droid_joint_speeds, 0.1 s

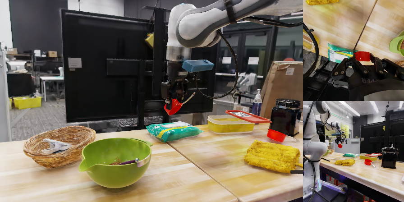R joints 28 -11 -13 -120 -8 116 8, 519 106 172, 11 -6 -99, -16 98 -8, 57. Camera -31 618 318, 79 -58 -17, -59 -81 3

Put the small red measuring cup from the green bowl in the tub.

[-0.20, -0.08, -0.34, -0.10, -0.05, 0.22, -0.47, 0.81]
